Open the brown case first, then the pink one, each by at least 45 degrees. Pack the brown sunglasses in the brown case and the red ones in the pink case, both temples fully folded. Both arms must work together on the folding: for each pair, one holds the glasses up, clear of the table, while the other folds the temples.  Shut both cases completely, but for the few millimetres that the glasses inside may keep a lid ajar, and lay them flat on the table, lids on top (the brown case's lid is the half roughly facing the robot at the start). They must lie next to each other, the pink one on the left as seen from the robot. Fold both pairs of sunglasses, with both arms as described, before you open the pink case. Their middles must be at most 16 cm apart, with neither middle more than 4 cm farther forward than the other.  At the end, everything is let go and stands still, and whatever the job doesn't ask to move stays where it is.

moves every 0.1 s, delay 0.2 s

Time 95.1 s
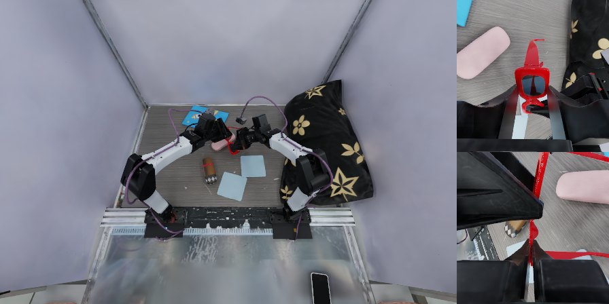C560 R500701374417553518549552570004 L494691387549556567578438495045

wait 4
R501502495498498500517
R503504491497497499517
R513495491499497500515
R523486492501497501500
R532487495503498502500
R537488498505499503500
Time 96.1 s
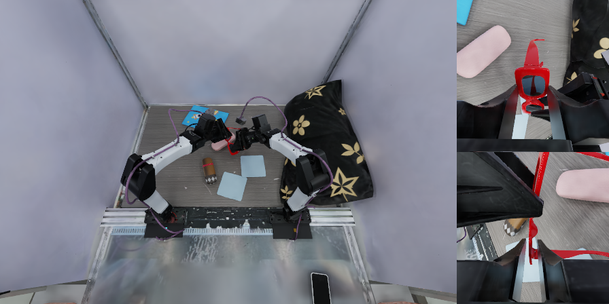C560 R500702373418554517548551571019 L494691387548557567579439495045

R536508497504498503500
R534530492
R532549490496499501481
R530552493495501501481
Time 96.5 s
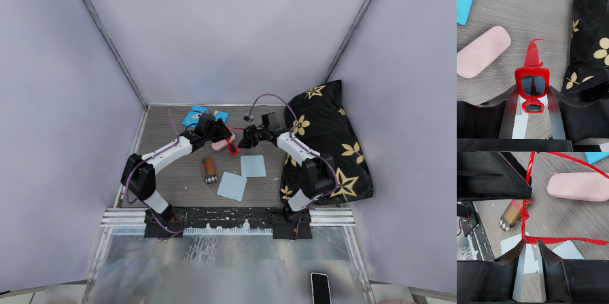C560 R510699376417552521548547574019 L494691387548557567579438495045

R514544499496502502488
R499538501497501503500
R484531497497498503500
R477527493496497502500
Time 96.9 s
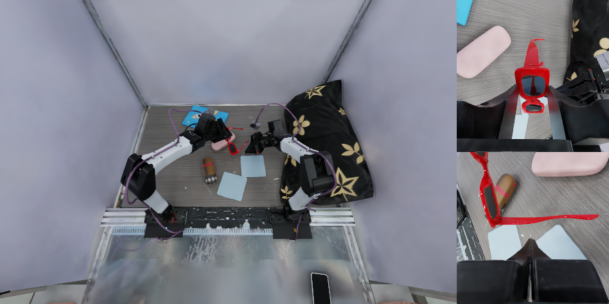C560 R518712375419554522551548571000 L494691387548557567579439495045

R481522488493498501500
R491518487491500500500
R497509498491503500500
R497502509492503499500
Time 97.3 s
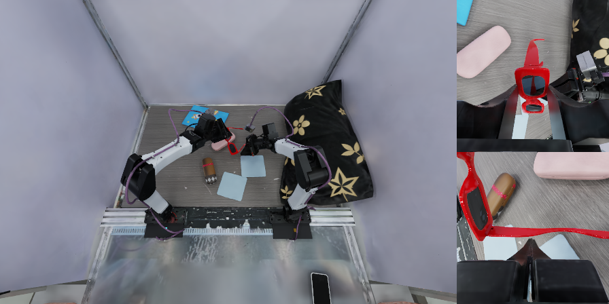C560 R512717375417552518547549574000 L494691387548557567579438495045

R491494518492503499500
R487485524493503499500
R483480517494503499500
R482480509493503499500
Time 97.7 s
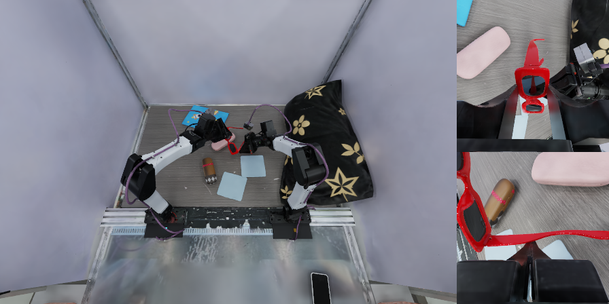C560 R509716380417552518547550573000 L494691387549556567579438495045

R481482499492503499500
R481482495492502499500
R484486490492502498500
R487488487493502498500
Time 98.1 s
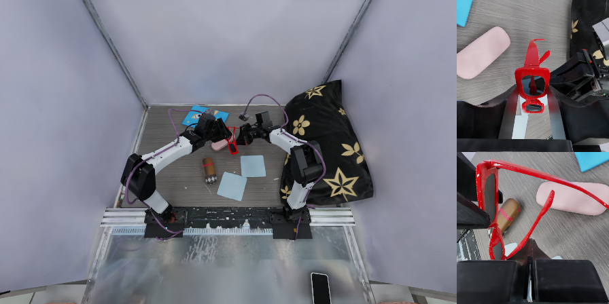C560 R502706385416551520546548574000 L494691387549556567578438495045

R494495489493502498500
R499498491494503499500
R502497495495503499500
R503497497496503500500
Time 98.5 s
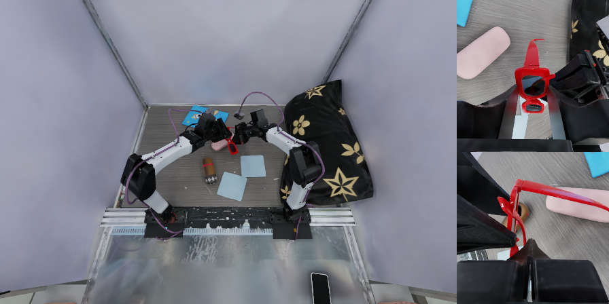C560 R498703383416552517546550574000 L494691387549556567578438495045

R503496496497502500500
R503496496497502500500
R503496497498502500500
R502496498
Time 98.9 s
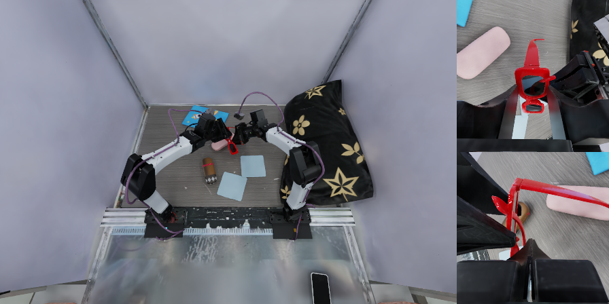C560 R498703383417553517547551572000 L494691387549556567578438495045

R502497498
R501498498
R500499497
R500500497
